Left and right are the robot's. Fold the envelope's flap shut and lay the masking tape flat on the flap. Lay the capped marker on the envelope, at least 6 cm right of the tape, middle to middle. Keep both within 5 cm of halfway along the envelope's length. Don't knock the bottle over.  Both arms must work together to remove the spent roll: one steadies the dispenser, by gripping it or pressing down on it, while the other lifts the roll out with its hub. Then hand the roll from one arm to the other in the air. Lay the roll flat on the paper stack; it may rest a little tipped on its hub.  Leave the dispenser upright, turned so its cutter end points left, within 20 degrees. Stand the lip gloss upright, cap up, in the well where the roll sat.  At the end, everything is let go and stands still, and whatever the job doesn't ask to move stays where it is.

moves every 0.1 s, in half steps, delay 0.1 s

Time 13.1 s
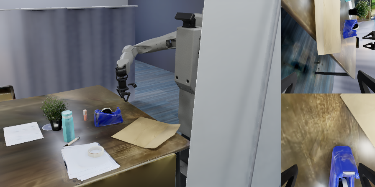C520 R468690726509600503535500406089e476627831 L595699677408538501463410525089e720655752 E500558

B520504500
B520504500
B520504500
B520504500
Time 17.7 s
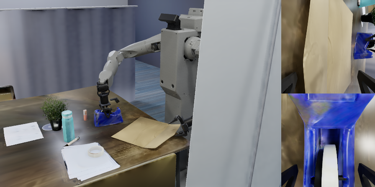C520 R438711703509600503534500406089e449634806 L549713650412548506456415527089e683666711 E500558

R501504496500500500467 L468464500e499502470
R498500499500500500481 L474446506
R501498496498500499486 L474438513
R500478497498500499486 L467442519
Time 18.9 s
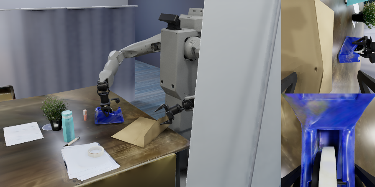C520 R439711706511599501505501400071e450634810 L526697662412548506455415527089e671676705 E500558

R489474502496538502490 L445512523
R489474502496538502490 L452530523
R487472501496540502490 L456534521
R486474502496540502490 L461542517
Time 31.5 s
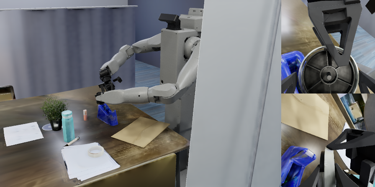C520 R448674711532550420471424441021e471630854 L444677708516532593594466496085e542648638 E500558

L501500506501500498486
L501496506500500500486
L502498504500500500486
L501498506
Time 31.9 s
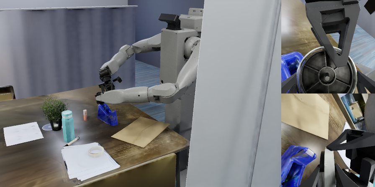C520 R448674711532550420471425441021e471630854 L444677709516532593594467496081e542648637 E500558

L501498506
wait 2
R500498500500500500532
R500498500500500500532
R502498501501500498524
R502498501501500498505
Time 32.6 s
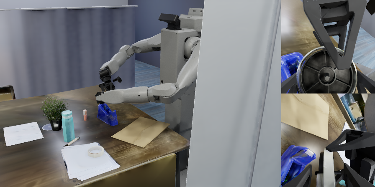C520 R448674711532550420471424441049e471630854 L444677709515532593594467496081e542648637 E500558

hold
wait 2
R490486522
R482472543
R465472554503504500500 L498492472
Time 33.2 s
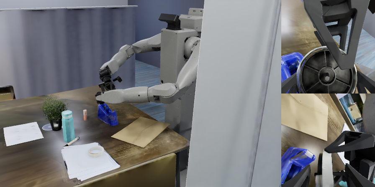C520 R448673712534549419470424442051e471629855 L444677709515532593594467496081e542648637 E500558

R451478556508508499500 L494484442
R458496532512514494500 L493486422496490499490
R462510515514520490500 L493490412493480500490e534472448
R473512501512520489500 L498496416493478500490e539476447
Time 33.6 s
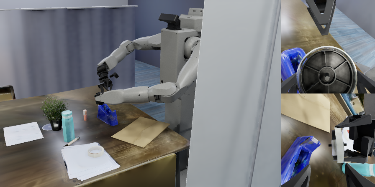C520 R440670722529553420464429439051e472621860 L444676702513532594594466498081e543646634 E500558

R474514499512518489500 L505504416490476498490
R469520495512520489500 L509508421490474498490
R467518494512520489500 L512508430492476497490
R470518494512520489500 L513510426492474497490
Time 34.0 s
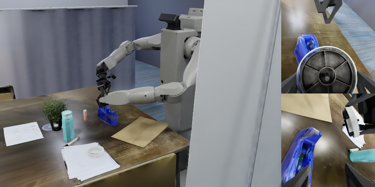C520 R435674722522558422450438440051e472623859 L443676687498538592593466516081e552643625 E500558

R467520494514520488500 L517518424492474497490
R470518494511518488500 L516516431492476497490
R470518494511520488500 L513514426492474497490
R470520494514522488500 L514512424492474497490
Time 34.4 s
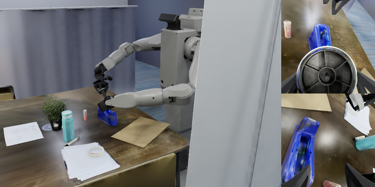C520 R428678721517563424437448443051e471626856 L445678673482544588587466535081e563643618 E500558

R469518495512518489500 L515510430494476498490e554510482
R470518494511518491500 L514514427492474497490e556512483
R469520493512520489500 L516520428491472496490
R473518493512520489500e496526478 L520522433491476496490
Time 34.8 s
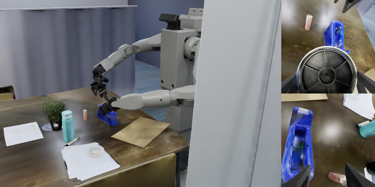C520 R422683721511569429425458448051e469629853 L445679659466548581579468552081e572644614 E500558

R471516492511520488500 L519518430492476497490
R469518493511520488500 L514512424492474497490
R471522497514518488500 L513508429494476498490
R472520498514518488500 L515512430492474497490
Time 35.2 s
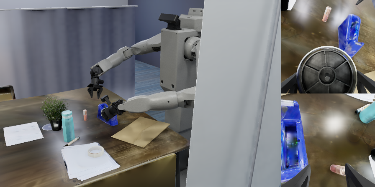C520 R416686720507574434415469457051e468634848 L447682646454553571568469567081e581645611 E500558

R469518495514520488500 L516516428492472497490
R467512494511520491500 L517516434492476497490
R463514496511520491500 L516516431492476497490e536510501
R460520499512520486500 L516514428492474497490e535512502
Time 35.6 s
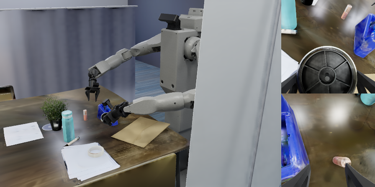C520 R410691720504580440408480467051e466637843 L449685632443557559554473580081e588645610 E500558

R458522500511520488500 L516516435492476497490
R457520499512520489500 L519520435492476494490
R456522504514520488500 L516518431493474495490
R456518501511518491500 L514510434494476498490
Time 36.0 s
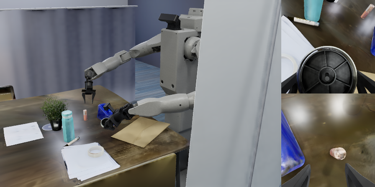C520 R402696722504585447403491479051e464640837 L451687619434561544538476589081e594647610 E500558

R461514500510516492500 L515510430491476499490
R467514502508514491500 L514514427491474496490
R472512502507512493500 L513514436492476497490
R484506501505508496500 L509516435492474497490
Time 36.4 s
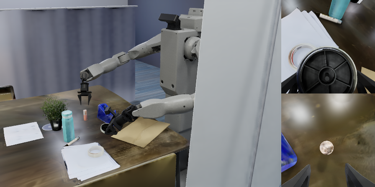C520 R395700722503588452401498490051e462641832 L452689605428564528521482596081e598647610 E500558

R496500499 L503522429492472497490
L502520441495476497490
L495524441494476498490
L485526441492476497490
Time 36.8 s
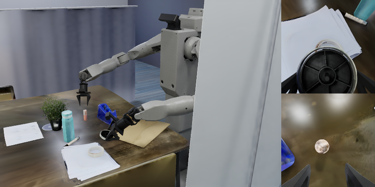C520 R394700723503589454400499492051e461642830 L453692591426566511502487599081e598649611 E500558

L481524447494478498490
L473526447494478498490
L464524446494478498490
L460530445494476498490
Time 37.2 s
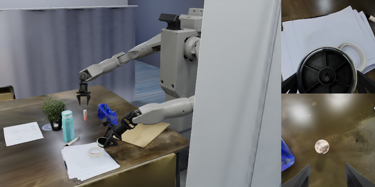C520 R394700723503589454400500492051e461642830 L449698579427568495486491599081e593652613 E500558

L470512469494486501490
L463508472494488501490
L460512463494484501490
L461516451493482500490
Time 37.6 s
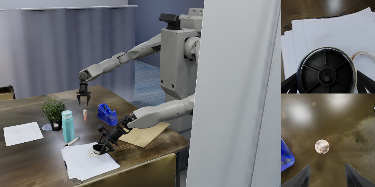C520 R394700723503589454400500492051e461642830 L444704572429569485474495596081e584655617 E500558

L461512473494488501490
L474502484497494500490
L481498485497494500490
L485500480496492499490
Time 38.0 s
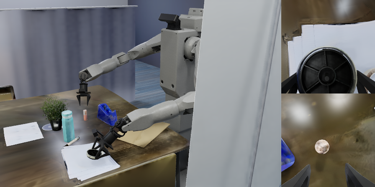C520 R394700723503589454400500492051e461642830 L437707568430568478467496594081e575655621 E500558

L487504476496492499490
L487502481496494499490
L484498489496496502490
L484496489496496502490
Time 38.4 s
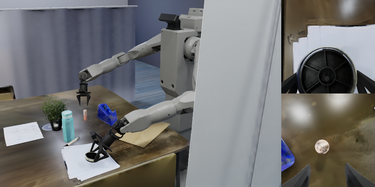C520 R394700723503589454400500492051e461642830 L436709564432568473462498592081e571655622 E500558

L488500486497496500490
L489500485496494499490
L491496489
L493492495
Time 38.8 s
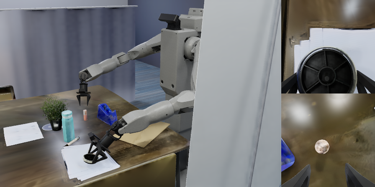C520 R394700723503589454400500492051e461642830 L434710562433568470459500591081e567655624 E500558

L498492496
L499492494
L499492494
L499492494
L501494496
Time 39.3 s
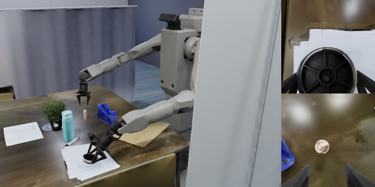C520 R394700723503589454400500492051e461642830 L433710562433568470459500591081e567655624 E500558

L501496496
L498496499
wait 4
R511512484 L500518500
R523526467499500502500 L496536502
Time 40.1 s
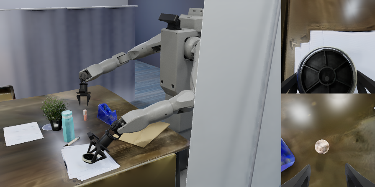C520 R394700722503589454400500492051e461642829 L433709561433567469459501591081e566655624 E500558

R524544458 L494548505
R517552461 L492550511
R511550474 L493536510
R503540485 L495526507
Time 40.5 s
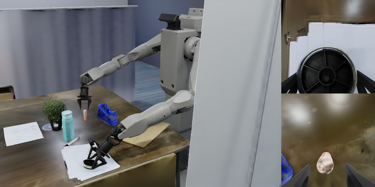C520 R396707715503588453400499492051e461646825 L433719561433567469458501591081e563655627 E500558

R501516491499498502460 L496510502502500501514
R500504497499500502460 L500508503503500500510
R496498502499500502474 L501506506503500500509
R498498503499500502486 L501504506
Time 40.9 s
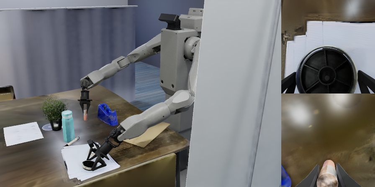C520 R398711712504588453400499491025e462649822 L432720561432567469458500591089e561656628 E500558

R496498502499500502486 L501504506
R498498503500500500486 L499504504
L499502504
hold
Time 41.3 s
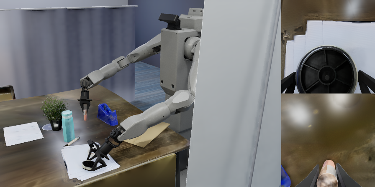C520 R397711712503588453400499491025e462649822 L432720561432567469458500591089e561656628 E500558

hold
R503470500 L515484506
R504444501 L528468512
R504422501 L534460514
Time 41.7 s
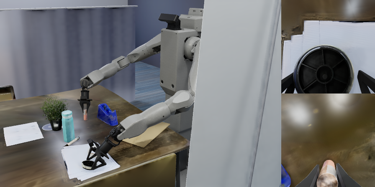C520 R398710713504588454400499491025e462648823 L432718564432567470459500591090e563656627 E500558

R501414498 L545470502
R499420494 L539480500
R501426496 L536466508
R507428497 L537450514
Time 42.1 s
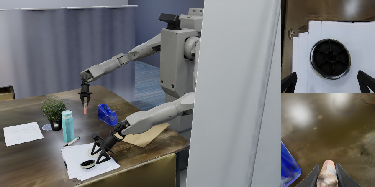C520 R399697714503589454400499491025e460643826 L439712565433567469459500591090e574658623 E500558

R504450498 L526452516
R498472496 L522472503
R500490497 L518486498
R502494497 L516492501
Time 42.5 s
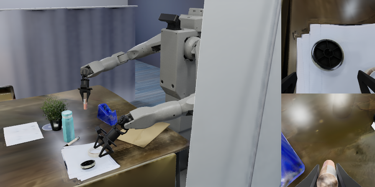C520 R399689713503588453400498491025e459640827 L442704568432567470459500591090e581658621 E500558

R502494497 L511488505
R503496500 L510486502
L510486500
L508490499
